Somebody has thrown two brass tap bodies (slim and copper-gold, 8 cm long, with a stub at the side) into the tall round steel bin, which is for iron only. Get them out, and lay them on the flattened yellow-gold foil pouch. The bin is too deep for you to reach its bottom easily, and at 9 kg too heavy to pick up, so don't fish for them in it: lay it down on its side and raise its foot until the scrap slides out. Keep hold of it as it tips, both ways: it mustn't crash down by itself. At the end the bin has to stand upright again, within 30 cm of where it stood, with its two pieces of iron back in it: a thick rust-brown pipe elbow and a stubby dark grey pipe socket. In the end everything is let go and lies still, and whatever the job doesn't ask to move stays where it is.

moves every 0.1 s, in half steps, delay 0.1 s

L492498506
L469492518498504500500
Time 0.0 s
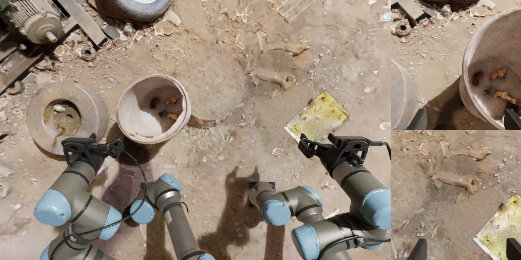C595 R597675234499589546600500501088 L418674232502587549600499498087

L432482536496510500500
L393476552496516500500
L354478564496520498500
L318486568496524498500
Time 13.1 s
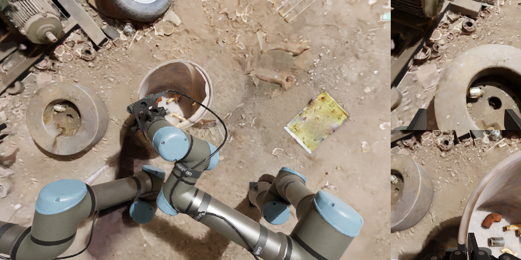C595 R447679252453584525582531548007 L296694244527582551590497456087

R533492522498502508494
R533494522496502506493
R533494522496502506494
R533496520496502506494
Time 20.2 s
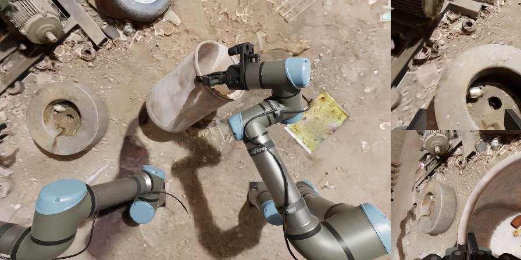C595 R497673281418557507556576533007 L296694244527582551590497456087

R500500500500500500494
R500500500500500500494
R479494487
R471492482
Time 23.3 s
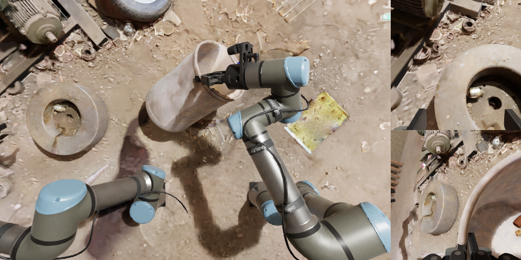C595 R496673280417556506555577532007 L296694244527582551590497456087

R500496498
R500496498
R500496498
R500496498
R500496498
R500496498
R500496498
R500496498
R500496500
R500496500
R500496500
R500496500
R502496500
R504496500
R504496502
R506498502500500502493
R506498504
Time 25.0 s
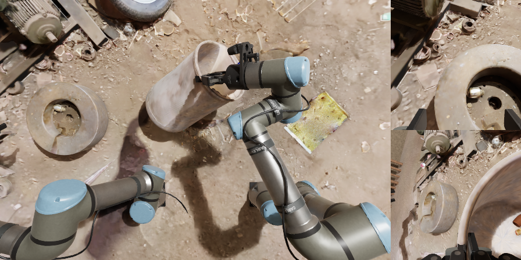C595 R496673280418556506555577532007 L296694244527582551590497456087

R506496504
R504498504500500504494
R504498504
R504498504
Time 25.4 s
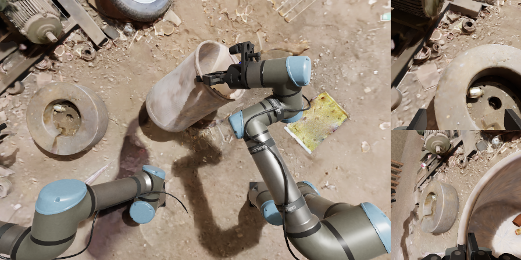C595 R497673281417555506554578531007 L296694244527582551590497456087

R504498502
R506498504
R506498504
R506498504500500502493
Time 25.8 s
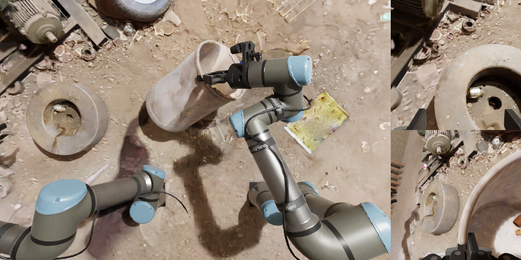C595 R497673281417555505554578531007 L296694244527582551590497456087

R504498504
R506498504500500504493
R506498504
R504498502
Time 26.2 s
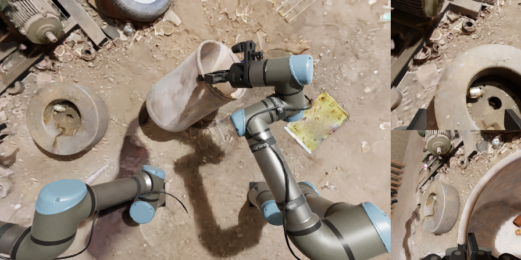C595 R498673282416554505553579531007 L296694244527582551590497456087

R500500500
R500500500
R490498495
R482496491
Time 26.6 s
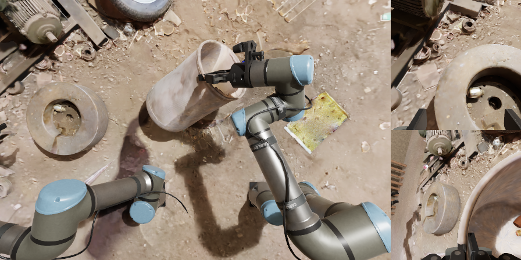C595 R498673282416554505553579531007 L296694244527582551590497456087

R475494487
R477494485
R485496489
R494498496
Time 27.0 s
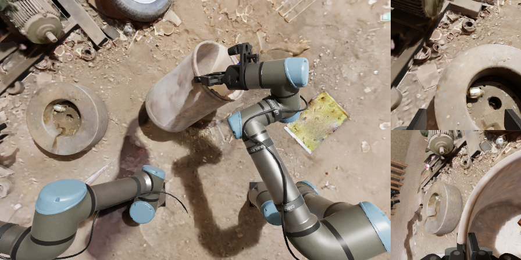C595 R494672279416554505552579531008 L296694244527582551590497456087

R498498500
hold
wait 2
R500498500500500498514
R500498500500500498506
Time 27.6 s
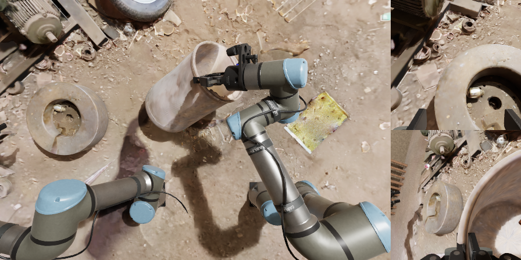C595 R494672279416554505553579531008 L296694244527582551590497456087

R500498500500500500506
R500508500
R500510500
R502510502
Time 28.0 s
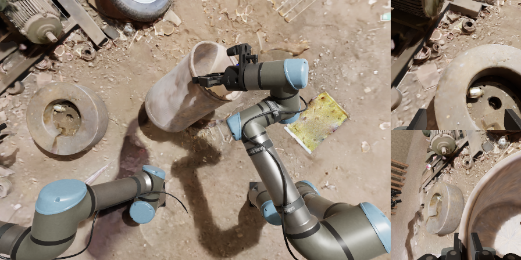C595 R494671279416553506552579531014 L296694244527582551590497456087

R502508502
R502506502
hold
hold
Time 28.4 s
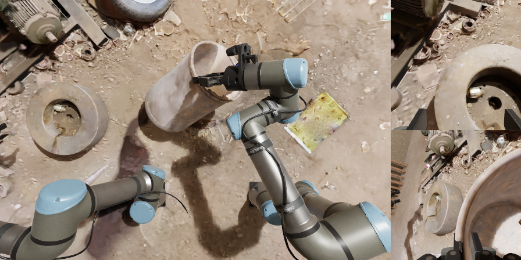C595 R494672279416554505553579531014 L296694244527582551590497456087

hold
R502498504506502494500
R502496506511504489500
R502494508513506487500
R502488506513504491500
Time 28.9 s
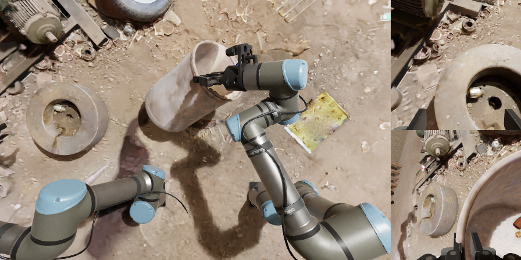C595 R494672280419558510558575533014 L296694244527582551590497456087

R502490504508502494500
R500490500
R498492498500500500486
R498492498500500502486
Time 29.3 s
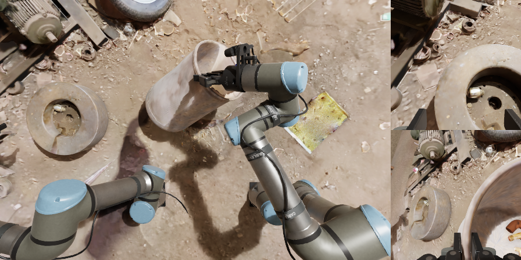C595 R495672281421560513560572535014 L296694244527582551590497456087

R496492498500500502487
R498492498502500502494
R498492500502500500494
R498492500502500500494
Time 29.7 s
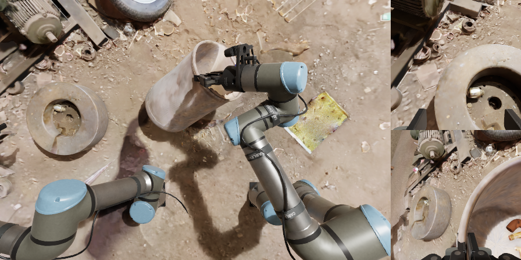C595 R495672281421560512560572534007 L296694244527582551590497456087

R500492500
R500492500
R500492500
R500492500
R500492498
R500492498
R500492500
R500492500
R500492500
R500492500
R500492500
R500492500
R500492500
R500492500
R500492500
R500492500
R500492500
R504494502
R508494504500500504494
R514496507
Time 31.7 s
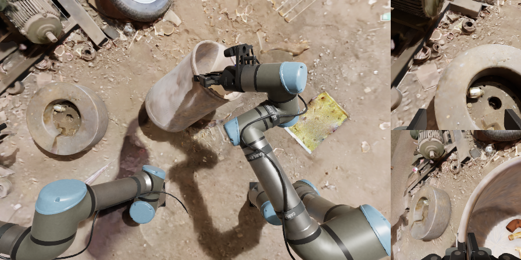C595 R495672281421560512560572534007 L296694244527582551590497456087

R500500500500500500494
R500500500
R488498491
R496500498
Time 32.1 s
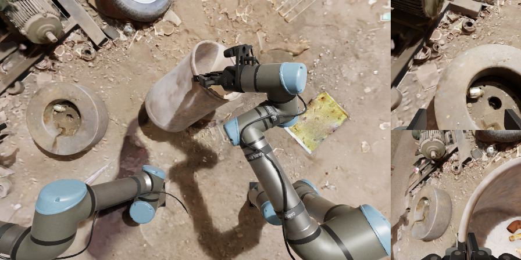C595 R494672281421560512560572534007 L296694244527582551590497456087

R494500498
hold
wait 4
R519508513498500506494
R562522539489500517494
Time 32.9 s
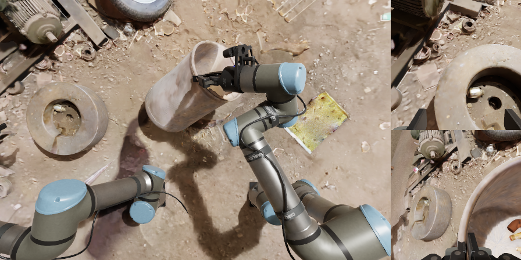C595 R494672281421560512560573534007 L296694244527582551590497456087

R609532564482500531494
R607532560482500529494
R560520531489500515494
R516506507
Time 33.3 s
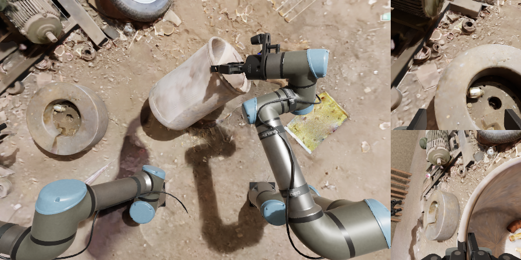C595 R510676290413548508548583527007 L296694244527582551590497456087

hold
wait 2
R502500500
R506502502498500504494
R512504507
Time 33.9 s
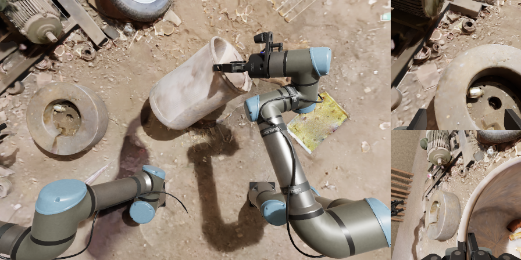C595 R511677290412547507547584527007 L296694244527582551590497456087

R517506511498500506494
R521508511498500506494
R523510513498500508494
R523512513496500508494
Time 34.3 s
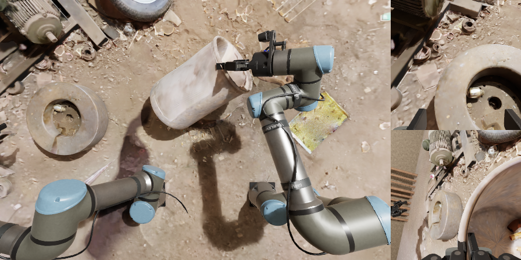C595 R514678292411544506544586525007 L296694244527582551590497456087

R525512515496500508494
R527514515496500508494
R527514515496500508494
R527514515496500508494
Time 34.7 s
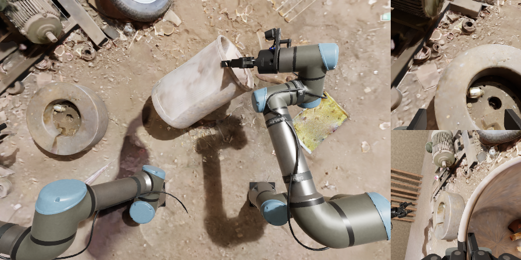C595 R519680295408540505540589523007 L296694244527582551590497456087

R525514515496500508494
R519510511496500506494
R519510511496500506494
R521512511496500506494
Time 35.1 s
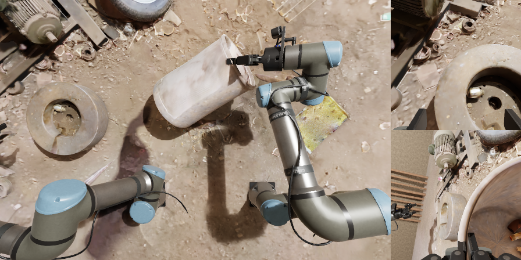C595 R522682297407536504536591521007 L296694244527582551590497456087

R525516515496500508494
R525516515496500508494
R525516515496500508493
R525516513496500508493
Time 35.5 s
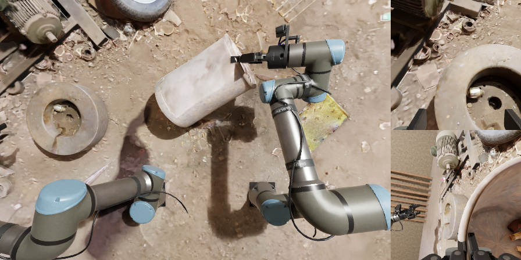C595 R527685300405532503532593518007 L296694244527582551590497456087

R519512511498500506494
R517512511498500506494
R519514511496500508494
R523518513496500508494
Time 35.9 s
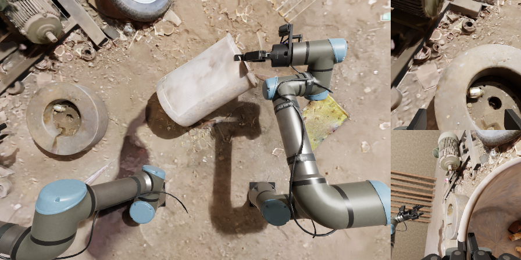C595 R530688302404528503528595516007 L296694244527582551590497456087

R525518513494500508494
R523518513496500508494
R525520513496500508494
R518514509498500508494
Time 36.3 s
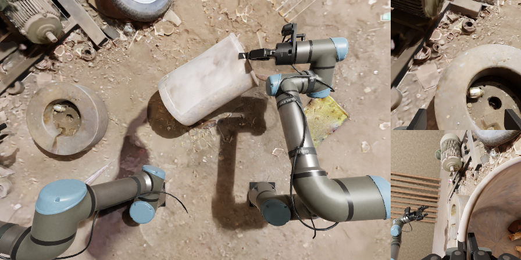C595 R535691304403524502524596513007 L296694244527582551590497456087

R518514509496500506494
R517514511496500508494
R521520513496500508494
R521520513496500508494
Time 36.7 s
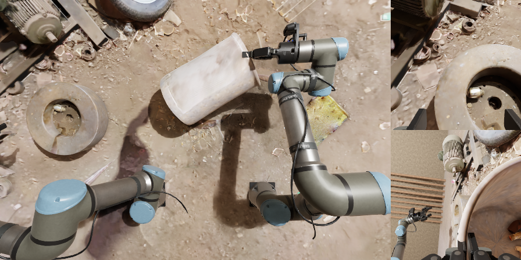C595 R538694306402520501520597511007 L296694244527582551590497456087

R519518511496500508494
R520518509496500508494
R518514509496500508494
R512508505
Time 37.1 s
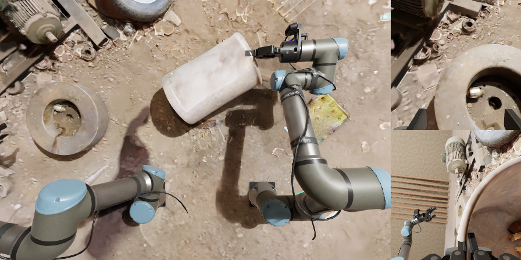C595 R542698308401515501515598508007 L296694244527582551590497456087

R510508507
R510508505498500504494
R512510507
R508506504498500506494
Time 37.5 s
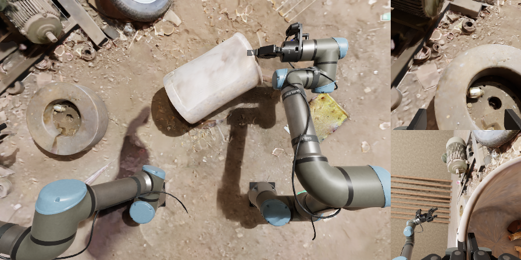C595 R543699309401514501514599507007 L296694244527582551590497456087

R508506504
R508506504498500504494
R508508504498500504494
R506504504
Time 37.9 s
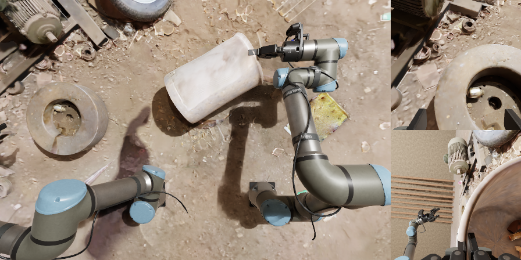C595 R545701310401512501512599506007 L296694244527582551590497456087

R506504504
R504504502
R506504502500500504494
R506504502
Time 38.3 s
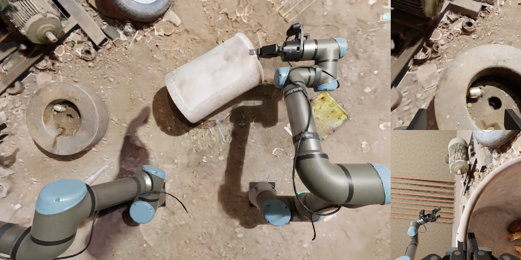C595 R545702310401511501511599506007 L296694244527582551590497456087

R506504504
R504502504498500502494
R504502502
R504502502
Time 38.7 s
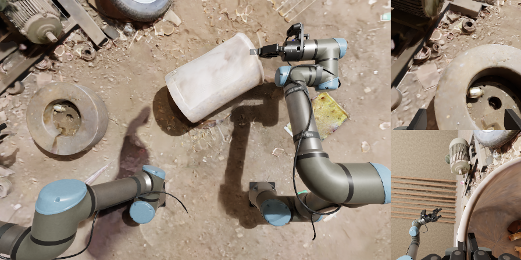C595 R546703311400510500510599505007 L296694244527582551590497456087

R504502502
R502502502500500502494
R504502502
R504502502498500504494
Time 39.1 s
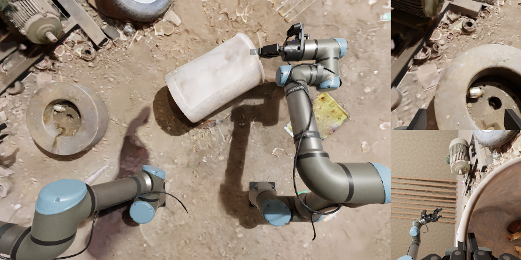C595 R547704311400509500509599505007 L296694244527582551590497456087

R504502502
hold
R502500502
R504502502
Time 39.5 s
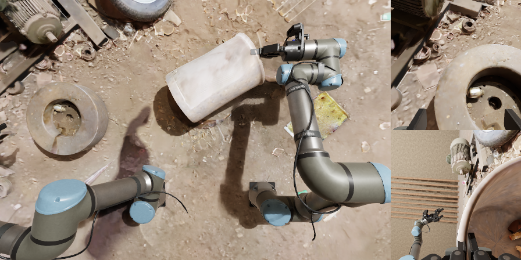C595 R547704311400508500508600504007 L296694244527582551590497456087

R504504502
R504502502
hold
hold
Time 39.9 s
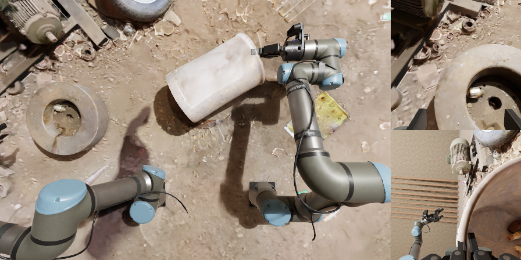C595 R548705312400508500508600504007 L296694244527582551590497456087

hold
hold
R500498500500502502540
R500498500500502502540
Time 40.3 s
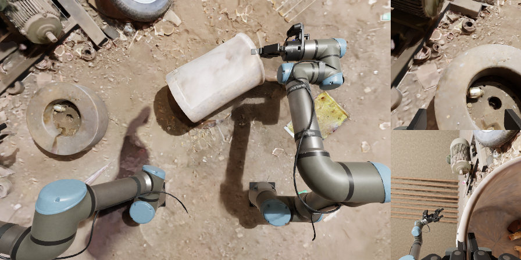C595 R548705312400508500508600504007 L296694244527582551590497456087

R500498500500500502540
R500504500498500500540
R500504500498500500540
R500506498498500500528
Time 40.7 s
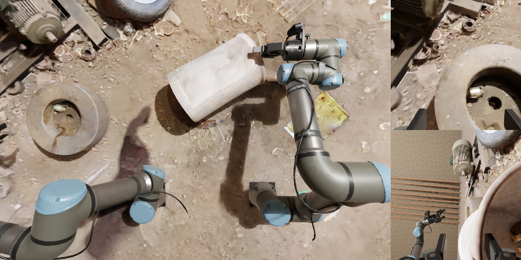C595 R548704312400506501507600504053 L296694244527582551590497456087

R500508498498500498516
R500506498
hold
hold
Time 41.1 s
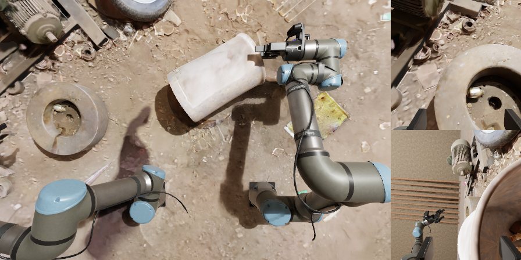C595 R548704312400507501507600504075 L296694244527582551590497456087

hold
hold
R526484505504502492500
R585450517515510475500
R643414530522522457500
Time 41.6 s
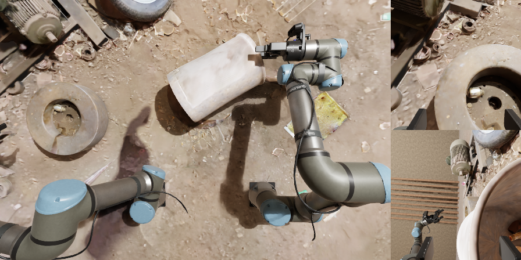C595 R550703312401510502510599505075 L296694244527582551590497456087

R639414529520526459500
R579450518511516477500
R524484505504504494500
hold
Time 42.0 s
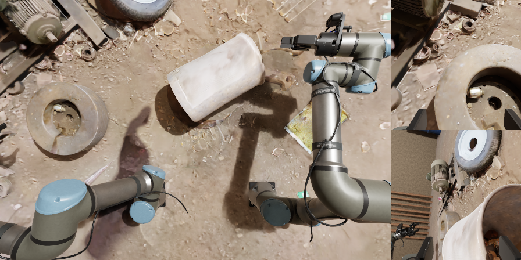C595 R570692316406529515531594512075 L296694244527582551590497456087

hold
hold
hold
R502500500500500500460 L500500500500500500460
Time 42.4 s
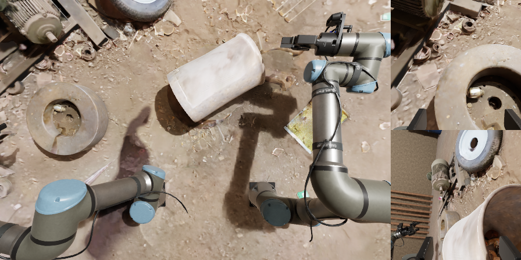C595 R570691316405529515531594513075 L296694244527582551590497456087

R502500500500500500460 L500500500500500500460
R500500500500500500460 L500500500500500500460
R500500500500500500460 L500500500500500500460
R500500500500500500460 L500500500500500500460
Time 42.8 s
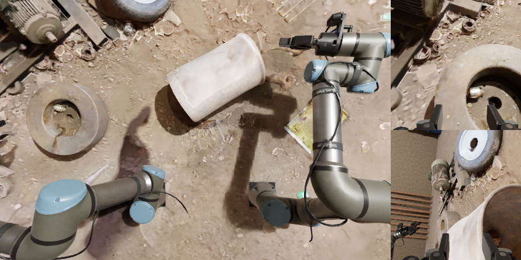C595 R570691316405529515531594513038 L296694244527582551590497456050

R500502500500500500466 L500500500500500500460
R500500500500500500479 L500500500500500500470
R500500500500500500495 L500500500500500500486
L500500500500500500495
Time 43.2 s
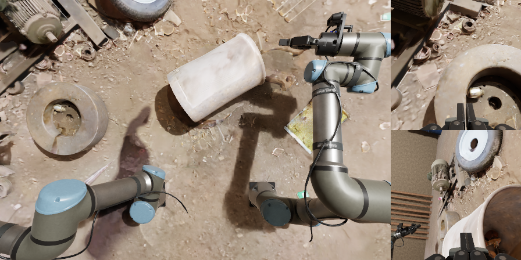C595 R570691316405529515531594513000 L296694244527582551590497456000

hold
hold
L533514524500510498500
L622550577501538490500
L741592631503574478500
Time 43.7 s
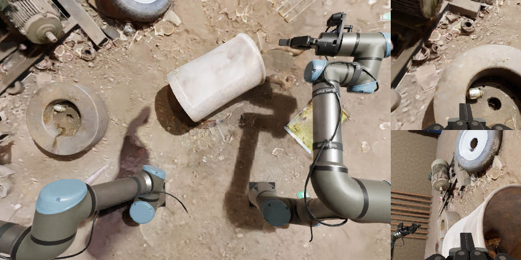C595 R570691316405529515531594513000 L300695247530582549588497453000

L695570598503558482500
L738576591503568478500
L775578573503576474500
L743566563503566478500
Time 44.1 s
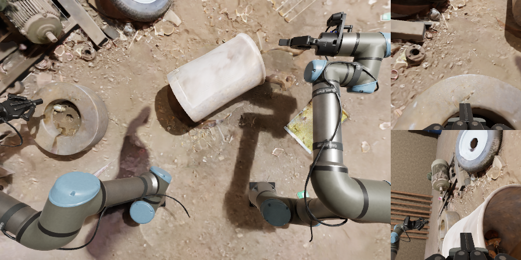C595 R570691316405529515531594513000 L340709266557575532560488421000

L695550528503552480500
L636532511503534484500
L614524508503530486500
L528506501500506496500
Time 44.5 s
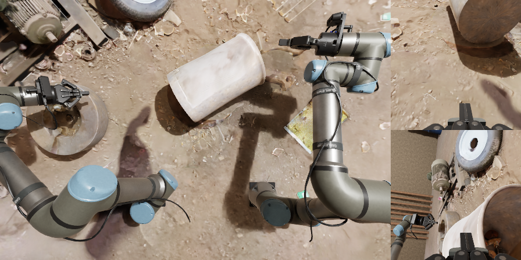C595 R570691316405529515531594513000 L377719272574566511528485405000

hold
hold
hold
L517510515500506498500
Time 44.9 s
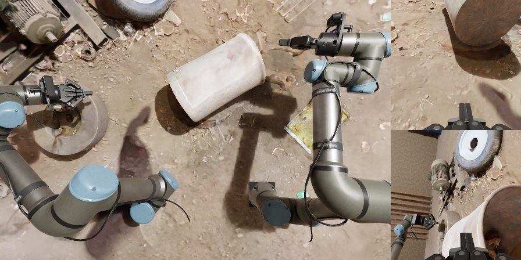C595 R570691316405529515531594513000 L379719272575566510527484405000

L563538551502522492500
L633576595503544482500
L706616625503562472500
L762644624500570466500
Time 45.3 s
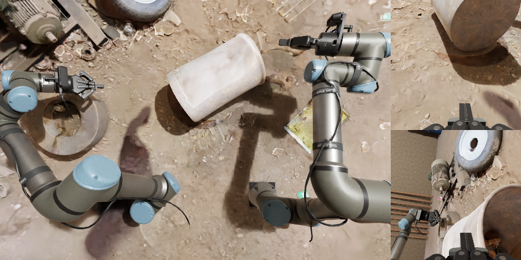C595 R570691316405529515531594513000 L394728283580560498509484402000

L682602574499546476500
L692606550497544478500
L709614531497544478500
L685600526497538482500
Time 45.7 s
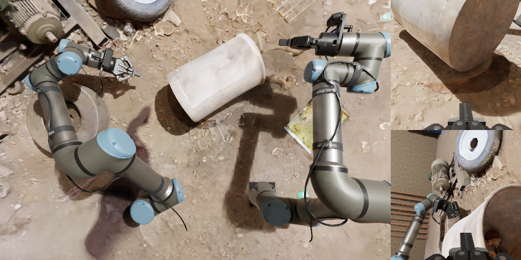C595 R570691316405529515531594513000 L432749298583546470474485405000

L644578506497528486500
L594552499497518490500
L580542498498516492500
L518512499
